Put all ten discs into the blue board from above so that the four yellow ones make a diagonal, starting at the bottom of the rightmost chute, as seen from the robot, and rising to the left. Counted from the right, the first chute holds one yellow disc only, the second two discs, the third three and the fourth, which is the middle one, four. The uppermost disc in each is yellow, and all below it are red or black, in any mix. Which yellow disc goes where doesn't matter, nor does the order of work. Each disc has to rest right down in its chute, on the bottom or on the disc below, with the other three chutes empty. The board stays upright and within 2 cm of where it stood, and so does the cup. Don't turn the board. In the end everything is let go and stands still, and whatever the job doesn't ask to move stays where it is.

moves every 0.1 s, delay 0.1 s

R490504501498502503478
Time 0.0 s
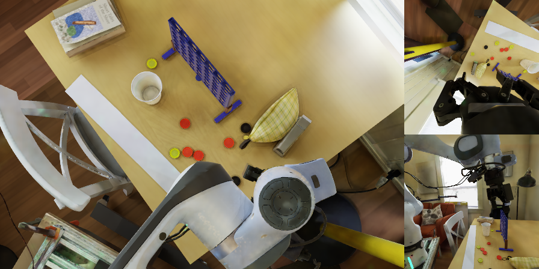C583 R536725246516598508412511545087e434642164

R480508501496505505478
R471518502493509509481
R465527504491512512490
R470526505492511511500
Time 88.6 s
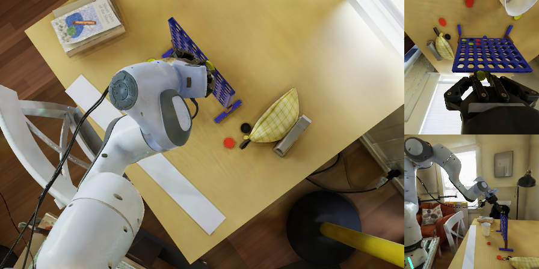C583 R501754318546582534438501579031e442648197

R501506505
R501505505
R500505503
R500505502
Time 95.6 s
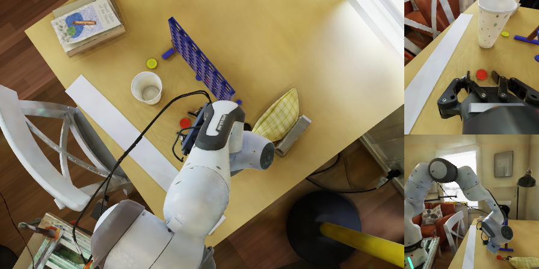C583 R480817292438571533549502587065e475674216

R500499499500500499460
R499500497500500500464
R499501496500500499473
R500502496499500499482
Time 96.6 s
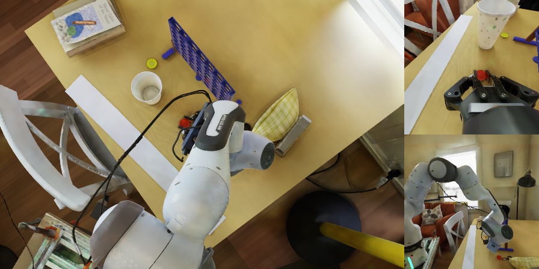C583 R480816292437570534548501587030e474673215

R503460505501490484490
R503454507501487478490
R502451508501485475490
R502450508501485474490
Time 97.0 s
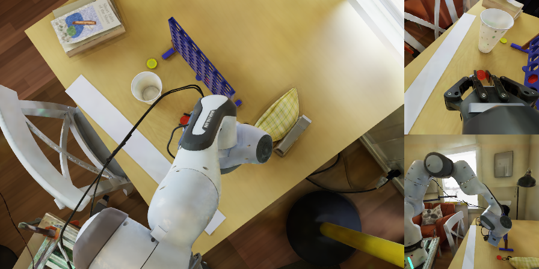C583 R481807294444577530540493591030e469667213

R503451508500485474490
R505453508500486474490
R506454509501486474490
R506455511501487475490
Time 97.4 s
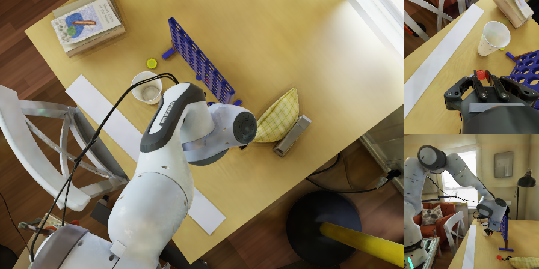C583 R481795298460589523521484596030e457658208

R506456512502487475490
R507456514502487475490
R507456515502486475490
R507456516502486475490
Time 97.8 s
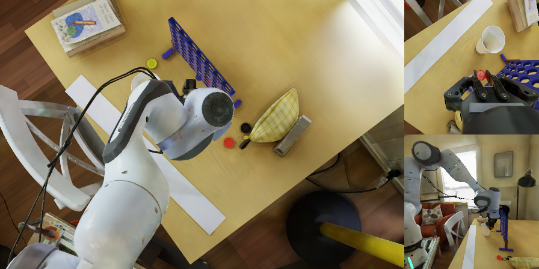C583 R483784301479596520501480598030e449652204

R508456518503487475490
R508456519503487475490
R509457521503487475490
R509457522503487475490
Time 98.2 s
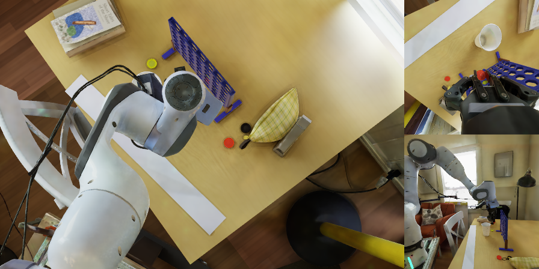C583 R484773306500598520480481596030e444649200

R510458524504487475490
R511458526504486476490
R513459529504486476490
R515460531504486476490
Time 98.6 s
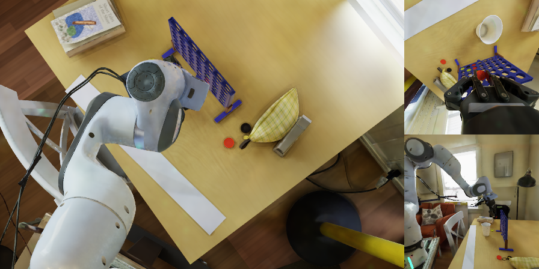C583 R486763312520595523461486591030e441648197

R517464534505487476490
R518468535505487477490
R517476531504490482490
R516484527503493487490
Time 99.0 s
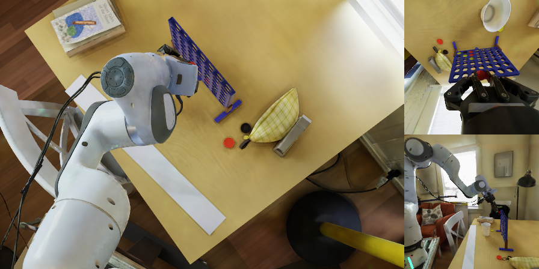C583 R491753319538587530444496583030e440647196

R514490524503495490490
R514494524503496492490
R511495521503498494490
R510497520503499495490
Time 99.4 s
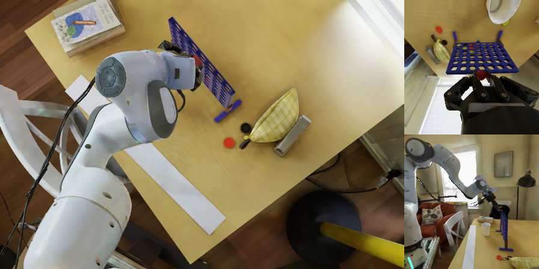C583 R493752321543585532440500580030e440648197

R510497520503499496490
R510497520503499496490
R509496518503500497490
R507495517503500497490
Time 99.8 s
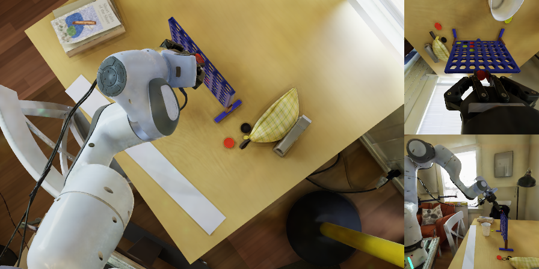C583 R494753323544584533439501579030e441649199

R506494516503500498490
R505494515503500498490
R505494515503500498490
R505495513503501498490
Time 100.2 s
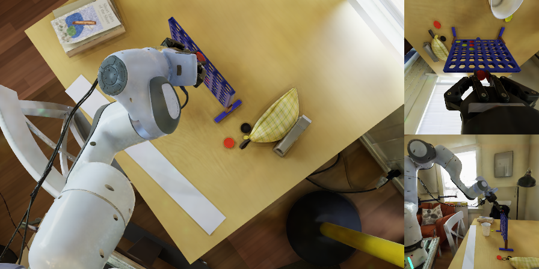C583 R495752324544583533439501579030e441649200

R503497509
R502499505
hold
hold
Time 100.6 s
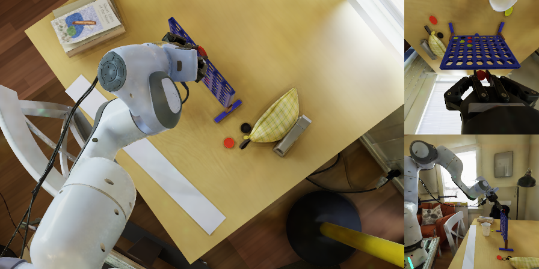C583 R496752327546582535439500580030e441650201

hold
R500499498
R499499498
R499499498
R499499498
R499499498
R499499498
R499499498
R498502498
R497505497
R498505498
R498506498
